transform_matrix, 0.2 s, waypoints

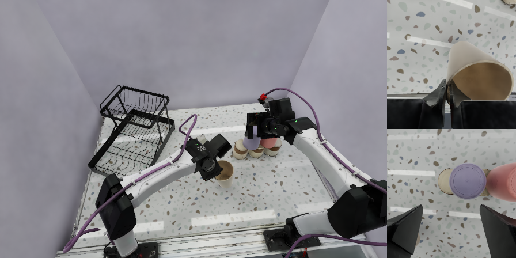R 367 -232 223, 68 14 -71, 6 -99 -14, 83. L 223 -30 171, 37 -16 -91, 25 -93 27, 5. Camera -108 56 873, 63 -3 -78, -9 -100 -3
right matrix: 0.726 0.060 0.685 0.367 -0.051 -0.989 0.141 -0.232 0.686 -0.137 -0.715 0.223; gripper: 0.083
left matrix: 0.893 0.250 0.374 0.223 0.329 -0.930 -0.164 -0.030 0.307 0.269 -0.913 0.171; gripper: 0.005

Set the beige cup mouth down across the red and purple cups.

right matrix: 0.777 0.082 0.624 0.344 -0.189 -0.915 0.355 -0.205 0.601 -0.394 -0.696 0.250
left matrix: 0.858 0.205 0.471 0.240 0.418 -0.811 -0.409 -0.030 0.298 0.548 -0.782 0.212; gripper: 0.000
